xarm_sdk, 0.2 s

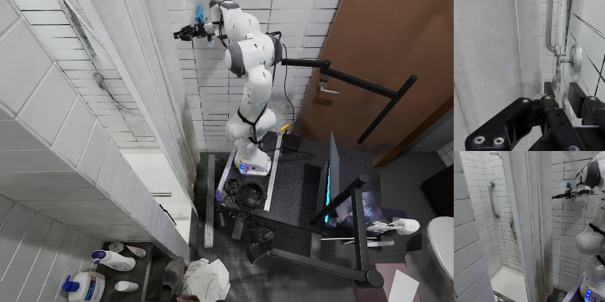R 520 -373 509, 93 32 -18, 32 -95 -2, 20. Camera -79 699 1120, 16 -55 -82, -96 -27 0
arm.set_servo_cartesian([519.6, -372.7, 508.6, -172.8, -79.7, 11.8])
arm.set_gripper_position(203)

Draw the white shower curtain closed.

arm.set_servo_cartesian([500.7, -372.2, 503.6, -180.4, -79.3, 21.8])
